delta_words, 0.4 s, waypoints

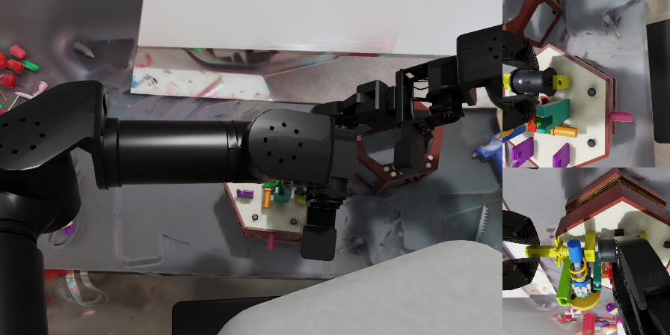R 119 756 338, -71 69 8, -69 -72 8, 16. L 102 755 225, -1 98 19, -99 -4 12, 31. Camera 914, 0 95 31, 100 0 0

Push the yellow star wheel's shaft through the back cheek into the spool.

R right 0 tipaway 0 close 16 L down 1 away 3 tipaway 0 close 31
